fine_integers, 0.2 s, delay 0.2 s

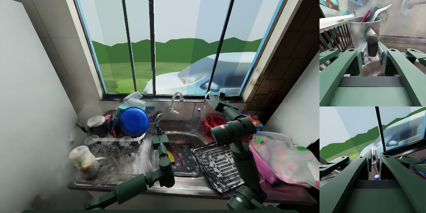R 686 -314 354, 99 -9 -14, -13 -95 -29, 9. L 668 16 69, 93 11 -35, 12 -99 0, 23. Base. Camera 104 0 631, 85 0 -53, 0 -100 0
68644,-31447,35379,-22366,4327,-19624,901,66786,1564,6858,-25191,-1561,-17583,2317,0,0,0

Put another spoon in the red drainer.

73917,-46141,30627,-23584,5899,-20613,507,66787,1592,6858,-25193,-1563,-17581,1862,-5,-6,-3
